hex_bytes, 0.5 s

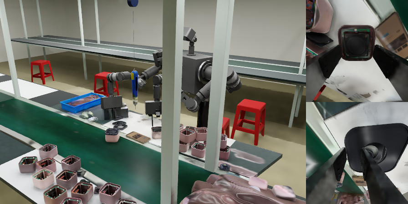R -298 797 1837, 6 96 -28, 80 12 59, 24. L 29 762 1652, 2 99 -12, -99 0 -15, 58. Camera 853, 0 34 94, 100 0 0

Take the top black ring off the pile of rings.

7EF7F17BD800800800EE3800800800800800800541
